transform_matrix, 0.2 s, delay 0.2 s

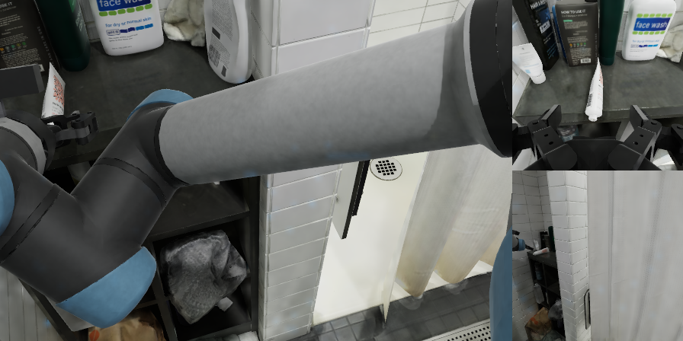R 635 485 358, 79 -22 -57, -26 -96 1, 85. Camera 117 465 824, 56 -30 -78, -47 -88 0
matrix: 0.554 -0.264 0.790 0.635 -0.145 -0.964 -0.221 0.485 0.820 0.008 -0.573 0.358; gripper: 0.085

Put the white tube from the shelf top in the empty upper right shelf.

matrix: 0.540 -0.335 0.772 0.688 -0.188 -0.942 -0.277 0.473 0.820 0.004 -0.572 0.314; gripper: 0.061
